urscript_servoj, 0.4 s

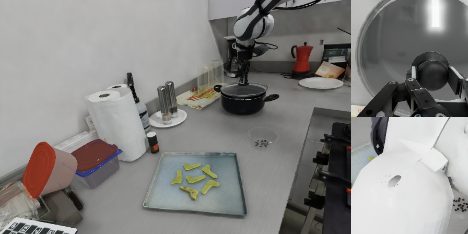R joints -42 39 12 -89 -9 127 -28, 591 -372 171, -2 2 -100, -3 100 2, 47. Camera 251 594 488, 60 -66 -45, -77 -62 -13
servoj([-0.7291, 0.6737, 0.2025, -1.5542, -0.1556, 2.2121, -0.4952])
rq_move(118)

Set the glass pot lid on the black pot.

servoj([-0.7198, 0.7150, 0.1937, -1.5357, -0.1659, 2.2519, -0.4846])
rq_move(236)
